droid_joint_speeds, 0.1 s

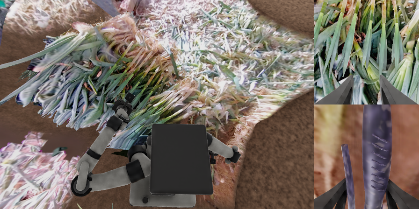R joints 13 70 -35 -84 -113 -28 -3, 133 -417 17, -1 0 -100, 6 100 0, 47. L joints -136 108 -104 -142 83 53 6, 275 243 663, 79 -2 -61, -33 -85 -41, 33. Camera -199 39 1558, 46 1 -89, 3 -100 0

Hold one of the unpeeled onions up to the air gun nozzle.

[0.00, 0.00, 0.00, 0.00, 0.01, 0.00, 0.00, 0.98, 0.00, 0.00, 0.00, 0.00, 0.00, 0.00, 0.00, 0.62]
